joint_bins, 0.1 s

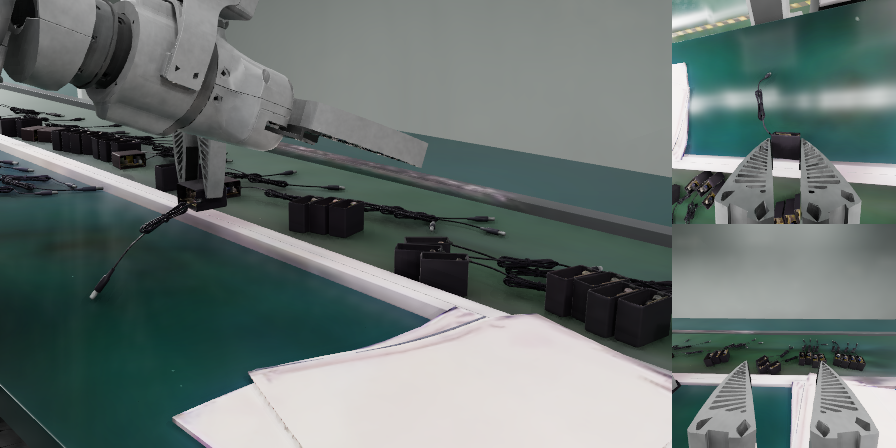R joints -128 3 8 -164 5 -17 6, 342 -248 184, 93 3 -36, 3 -100 0, 119. L joints -60 41 128 -115 4 -24 -52, 366 60 90, -8 -16 -98, 4 99 -17, 49. Camera -120 -776 303, 61 74 -26, 77 -64 0

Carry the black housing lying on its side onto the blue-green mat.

128 128 128 128 128 128 128 252 132 126 128 133 135 122 131 77
